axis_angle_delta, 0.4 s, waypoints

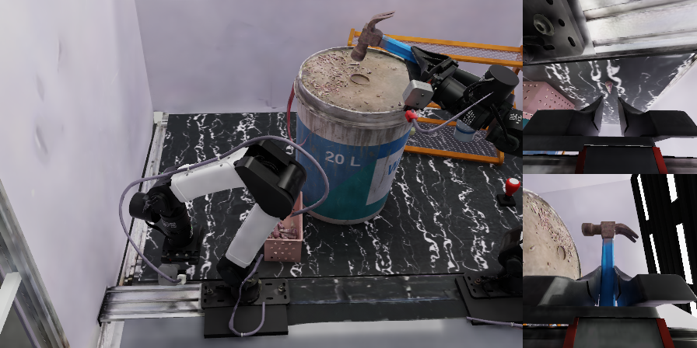R 221 -47 482, 65 70 28, -14 -26 96, 25. L 112 430 49, 10 -8 -99, 13 99 -7, 31. Camera -738 297 997, 76 -3 -65, -4 -100 0

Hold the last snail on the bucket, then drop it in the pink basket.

right position: 0.0 0.0 0.0; rotation: 0.90 -0.44 0.01 0.1; gripper: 0.0
left position: -0.1 -0.4 0.0; rotation: -0.86 0.16 0.48 1.4; gripper: 3.2
